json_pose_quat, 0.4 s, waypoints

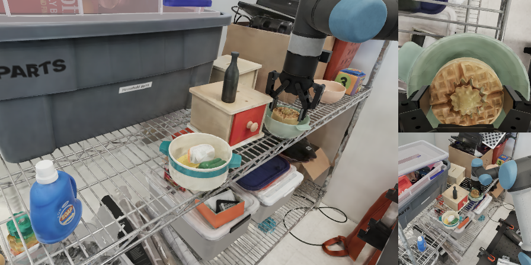R 655 -237 63, 0 0 -100, -99 -17 0, 67. Camera 357 366 356, 61 -60 -52, -66 -75 8
{"arm": {"position": [0.655, -0.237, 0.063], "rotation": [0.001, 0.765, -0.644, 0.001], "gripper": 0.067}}

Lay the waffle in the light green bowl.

{"arm": {"position": [0.654, -0.237, 0.052], "rotation": [0.001, 0.766, -0.643, 0.001], "gripper": 0.082}}
